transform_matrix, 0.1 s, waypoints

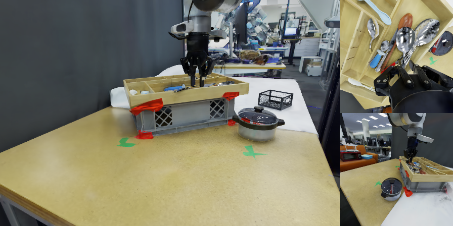R 702 -29 164, -1 0 -100, -100 3 1, 34. Camera 322 575 315, 61 -71 -35, -77 -64 -4
matrix: -0.028 -1.000 -0.010 0.702 -1.000 0.028 -0.001 -0.029 0.002 0.010 -1.000 0.164; gripper: 0.034

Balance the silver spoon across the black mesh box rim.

matrix: -0.027 -1.000 -0.004 0.705 -1.000 0.027 0.001 -0.029 -0.001 0.004 -1.000 0.160
